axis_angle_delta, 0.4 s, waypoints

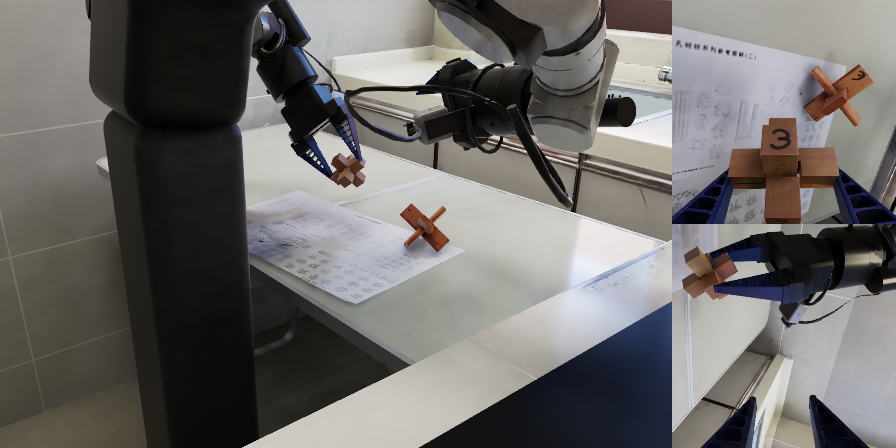R 312 -91 248, 0 97 -23, -22 23 95, 35. L 271 60 119, 29 -56 -78, 36 -69 63, 64. Camera -344 -830 451, 52 77 -38, 83 -56 0

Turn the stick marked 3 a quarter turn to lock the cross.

right gripper: 3.5
left position: -1.2 0.1 -3.7; rotation: 0.30 -0.62 -0.73 16.9; gripper: 2.4
